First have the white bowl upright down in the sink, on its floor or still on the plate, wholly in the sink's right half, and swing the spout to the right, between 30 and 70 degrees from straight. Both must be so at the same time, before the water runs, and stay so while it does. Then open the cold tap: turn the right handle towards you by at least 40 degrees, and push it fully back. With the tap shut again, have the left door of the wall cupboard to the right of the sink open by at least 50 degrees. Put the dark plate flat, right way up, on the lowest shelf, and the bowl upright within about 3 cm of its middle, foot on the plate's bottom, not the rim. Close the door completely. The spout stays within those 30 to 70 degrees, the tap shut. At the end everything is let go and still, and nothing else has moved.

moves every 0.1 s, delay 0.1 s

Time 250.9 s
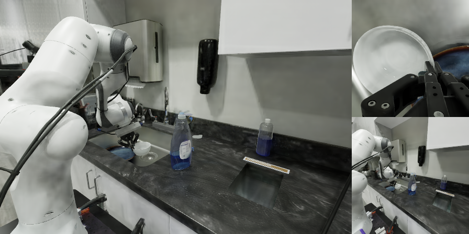C516 R436621492523597512414526456006e439481398

R458490509498509501494
R464491508498508501494
R462492508498508501494
R460492509498508502494
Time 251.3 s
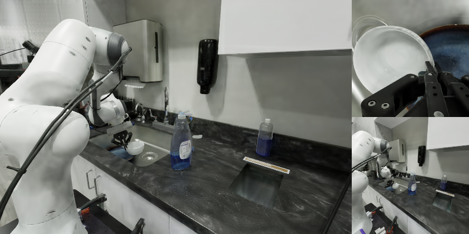C516 R425621494522597510411525462006e434482400

R458492510498509502494
R464492509498508502494
R467491508499507501494
R471491507499506501494
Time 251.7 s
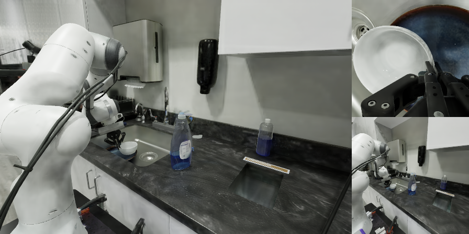C516 R412621496521597508408523469006e430485403

R475491505498506501494
R477490504498505501494
R481490504498505501494
R484489503498504501494
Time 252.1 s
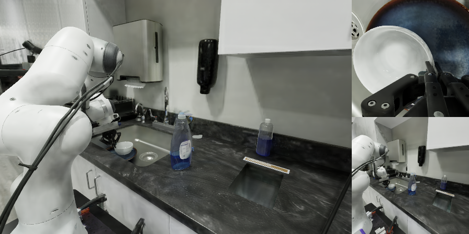C516 R405622498521598507406522473006e427488405

R486489502498504501494
R487489501498503500494
R487489501499503500494
R486489501499503500494
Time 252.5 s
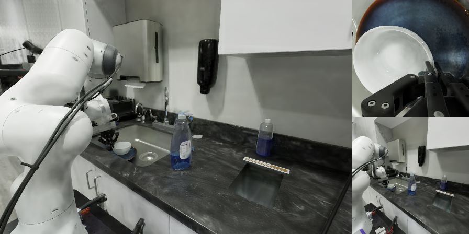C516 R402622499520598506405521475006e425489406

R488489500498503501494
R492488499
R495488499
R497488498
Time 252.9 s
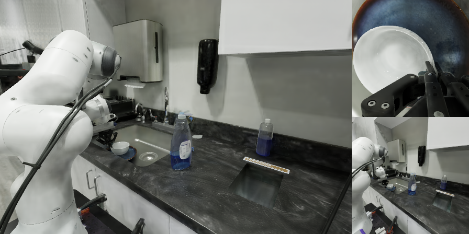C516 R399622500520598506405521477006e424490406

R497488498
R497488498
R497488498
R499490498
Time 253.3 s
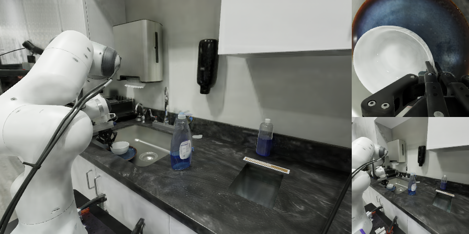C516 R399622500520598505405521478006e424490406

R501493497
R503495497
R503497497
R502498497
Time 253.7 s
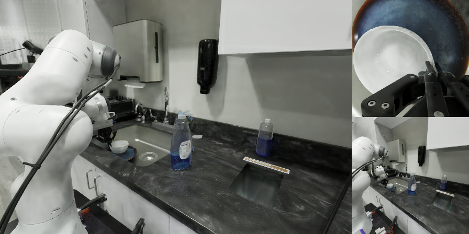C516 R398620500520598504404520479006e424490406

R501499496
R500500496
R500500496
R500500498
